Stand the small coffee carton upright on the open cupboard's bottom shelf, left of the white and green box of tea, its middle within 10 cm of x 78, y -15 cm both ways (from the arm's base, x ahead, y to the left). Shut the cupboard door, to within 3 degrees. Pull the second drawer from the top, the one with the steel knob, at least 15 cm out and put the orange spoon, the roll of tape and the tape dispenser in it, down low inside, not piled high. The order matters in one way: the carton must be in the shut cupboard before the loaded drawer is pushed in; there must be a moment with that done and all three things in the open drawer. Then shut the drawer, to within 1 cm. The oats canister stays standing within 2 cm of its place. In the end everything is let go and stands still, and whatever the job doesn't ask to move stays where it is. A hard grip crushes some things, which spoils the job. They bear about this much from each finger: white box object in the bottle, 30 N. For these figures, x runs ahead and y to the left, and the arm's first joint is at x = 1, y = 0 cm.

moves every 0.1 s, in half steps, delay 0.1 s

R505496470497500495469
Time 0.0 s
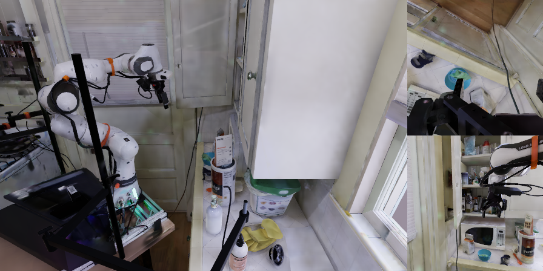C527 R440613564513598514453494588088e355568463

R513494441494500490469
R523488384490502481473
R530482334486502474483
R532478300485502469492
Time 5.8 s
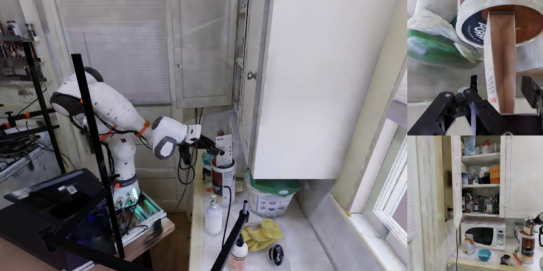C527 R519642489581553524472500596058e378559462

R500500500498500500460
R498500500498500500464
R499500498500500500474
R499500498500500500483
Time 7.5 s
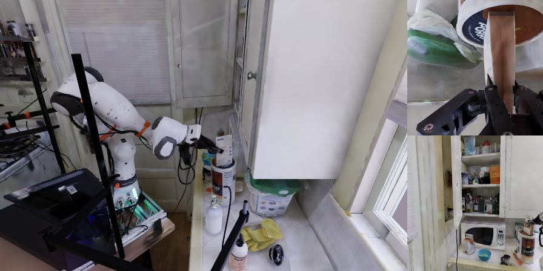C527 R519641489581553524471500596018e376560462

R495416528
R490408572501504502500
R483410609e434502547
R477422641501506502500
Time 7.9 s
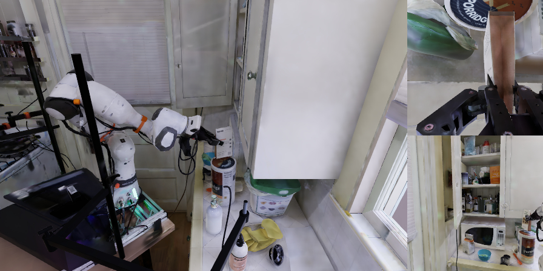C527 R519629498582552524471501596018e369561464

R475440655500508506500
R472454658500508508500
R473454654502508509500e477492560
R478446651502510507500e484496546
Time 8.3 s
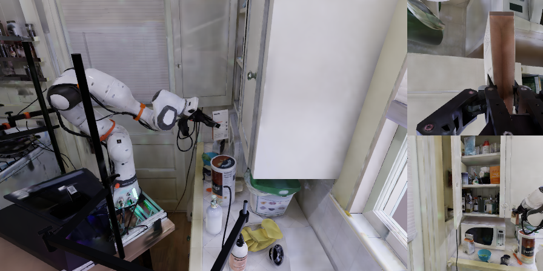C527 R516620520581553524471501596018e364559475

R482436650503510505500
R491432650501510502500
R496436654501510502500
R510446657501510502500
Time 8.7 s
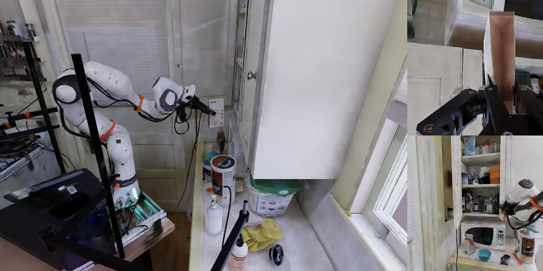C527 R512612544581554522473501596018e363558482

R524458659503508505500
R544474660503508505500
R561486660503508505500
R577498660503508505500
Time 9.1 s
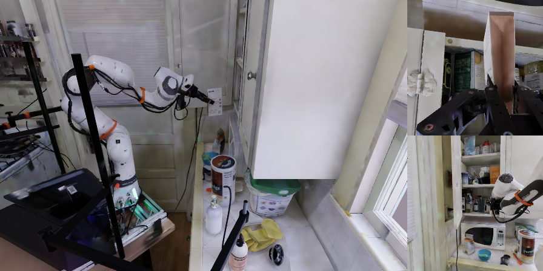C527 R512605566582553520476502597018e367556490

R589504661503508503500
R597508661503506503500
R601508662504506501500
R589504638506504501500
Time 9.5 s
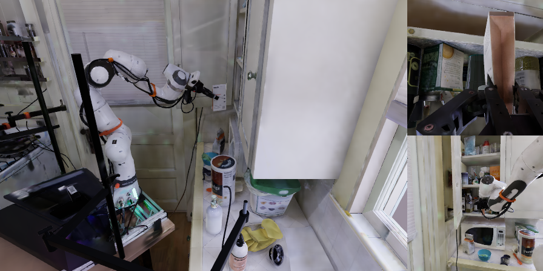C527 R522606590583553517478503598018e384553504

R576502616506504501500
R553498575505504503500
R534496546505504503500
R518496525
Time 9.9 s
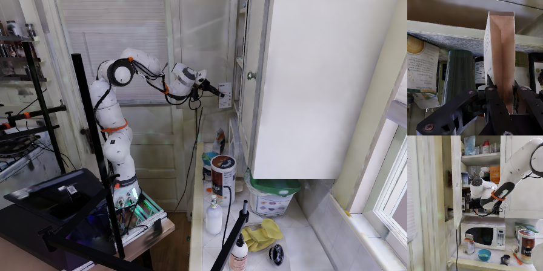C527 R529607602583553517479501598018e398552508

R509494515
R503496511
R501498511
R501500511
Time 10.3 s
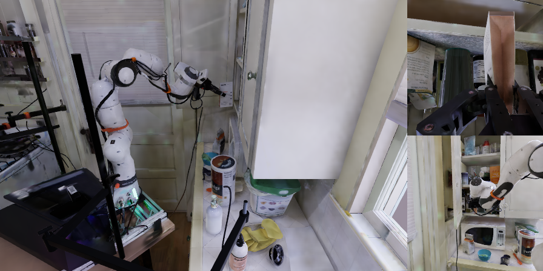C527 R531607604583553517480500598018e401553509

R502502507
R503502503
hold
hold
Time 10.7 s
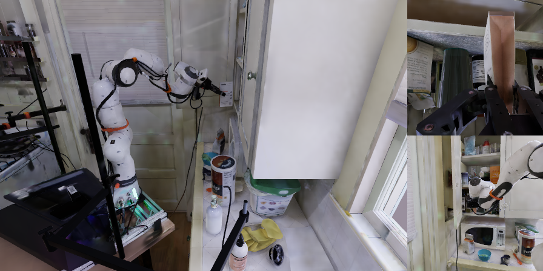C527 R531607605583553517480500598018e402553509

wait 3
R514500502
R530502505
R565504512
R594508520
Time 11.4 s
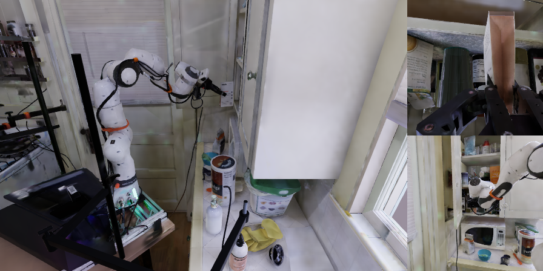C527 R534606605583553516481501598018e406554509

R615512527
R628516532
R627518536
R622518539
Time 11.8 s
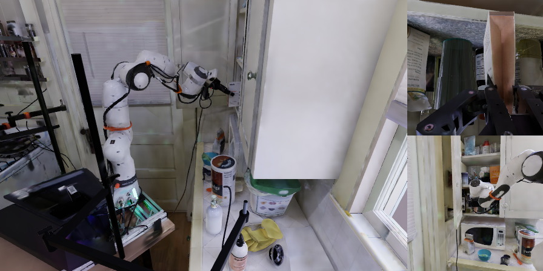C527 R547607606584553515482500598018e417556510

R596520537
R572524535498494501500
R540524529496494501500
R519522523496494499500
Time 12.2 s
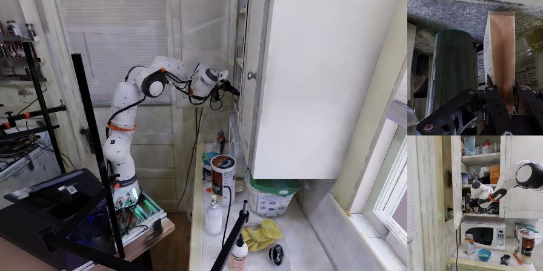C527 R562610608583553516482498598018e431562512

R506512518494496499500
R498506514494496499500
R497502512496498499536
R496502509496498499536
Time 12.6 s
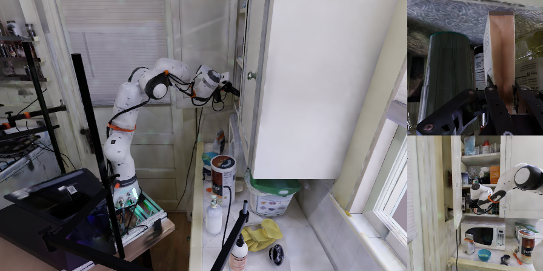C527 R563612610583553516481499598021e434564513

R498502508496498499532
R496504507498498500523
R497506505498498501514
R497504503498498501505
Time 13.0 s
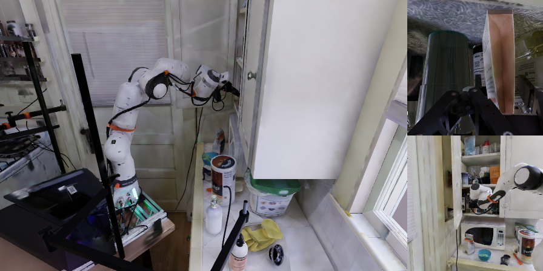C527 R563612611583553516481499598051e434564513

R500504502
hold
hold
hold
